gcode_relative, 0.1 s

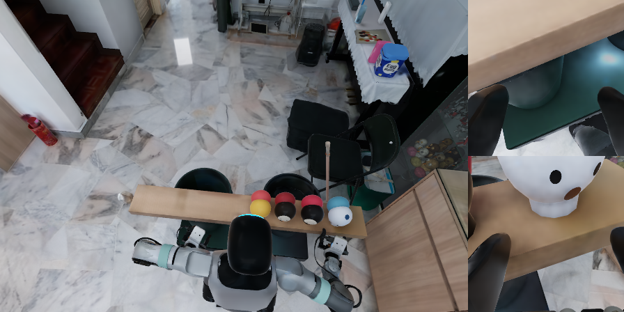R 203 -393 812, 89 -32 -34, -33 -94 0, 74. L 176 180 795, 80 -23 -56, -38 -91 -18, 68. Camera -145 27 1869, 57 3 -82, 7 -100 1

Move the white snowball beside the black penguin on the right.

T1 G91 G1 X-3.8 Y1.5 Z1.3 A0.0 B0.0 C0.0 S74.7
T2 G91 G1 X0.0 Y0.0 Z0.0 A0.0 B0.0 C0.0 S68.4
